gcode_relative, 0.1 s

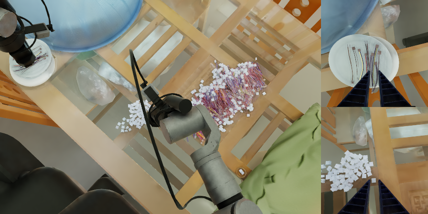R 359 162 27, 7 52 -85, 99 -12 1, 19. L 184 580 77, 0 0 -100, -25 -97 0, 19. Camera 200 -2 996, 17 15 -97, 67 -74 0

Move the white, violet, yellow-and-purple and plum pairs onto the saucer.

T1 G91 G1 X0.4 Y0.3 Z-3.1 A0.0 B0.0 C0.0 S20.0
T2 G91 G1 X0.4 Y0.3 Z-2.9 A0.0 B0.0 C0.0 S0.0
